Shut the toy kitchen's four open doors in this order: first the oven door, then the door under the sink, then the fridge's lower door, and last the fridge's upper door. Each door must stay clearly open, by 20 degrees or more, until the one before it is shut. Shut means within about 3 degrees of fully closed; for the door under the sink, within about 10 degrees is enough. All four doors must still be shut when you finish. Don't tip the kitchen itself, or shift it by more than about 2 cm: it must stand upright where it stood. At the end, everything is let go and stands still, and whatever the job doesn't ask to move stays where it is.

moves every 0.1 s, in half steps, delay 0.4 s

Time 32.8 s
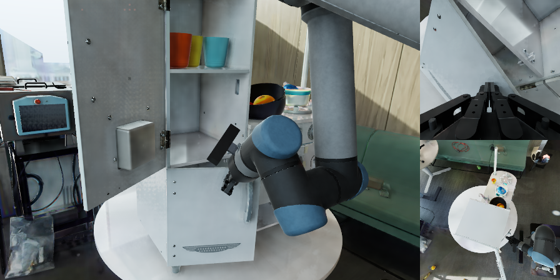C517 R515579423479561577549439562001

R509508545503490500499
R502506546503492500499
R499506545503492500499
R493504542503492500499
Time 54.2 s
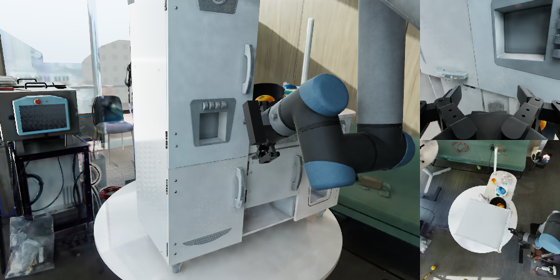C517 R527554433468552580481414548084

done
